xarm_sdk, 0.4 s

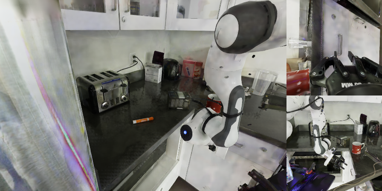R 448 -290 -90, 3 -88 -47, -23 45 -86, 45. Camera 82 364 478, 82 -35 -45, -39 -92 1
arm.set_servo_cartesian([448.2, -290.1, -90.0, -118.5, -10.6, -172.1])
arm.set_gripper_position(434)

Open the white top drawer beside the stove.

arm.set_servo_cartesian([440.4, -326.5, -116.6, -120.6, -10.7, -172.3])
arm.set_gripper_position(377)
